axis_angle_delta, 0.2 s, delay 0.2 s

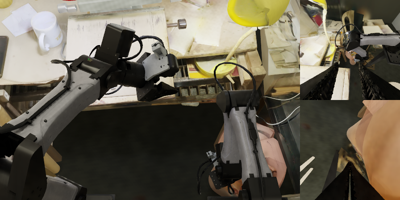R 175 -249 -363, 12 -14 -98, 36 -91 18, 3. L 281 -24 191, 14 -83 -54, -99 -15 -3, 49. Camera -114 7 854, 46 3 -89, 2 -100 -2

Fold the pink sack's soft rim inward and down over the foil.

right position: 1.5 2.1 7.9; rotation: 1.00 0.09 -0.02 9.1; gripper: 0.4
left position: 0.0 0.0 0.0; gripper: 5.0
